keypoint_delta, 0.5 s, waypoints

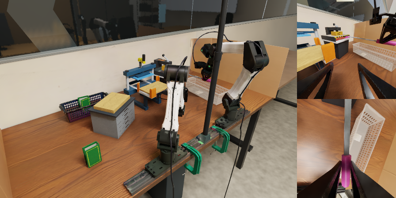R 378 468 1163, -5 92 39, 60 -29 75, 21. L 181 498 1038, 12 1 99, 99 -1 -12, 58. Camera 646, 0 47 88, 100 1 0

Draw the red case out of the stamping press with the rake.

R483498513522496511497507480 L500500500504500499496500501
